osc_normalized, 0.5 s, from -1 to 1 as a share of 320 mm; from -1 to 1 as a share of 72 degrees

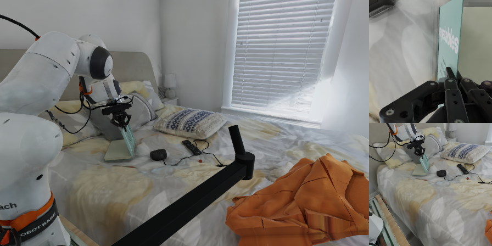R 631 386 156, 18 -15 -97, -64 74 -23, 4. Camera -113 -538 585, 79 52 -32, 55 -84 0

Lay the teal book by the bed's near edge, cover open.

[0.034, -0.092, 0.288, 0.137, 0.145, -0.002, 1.00]
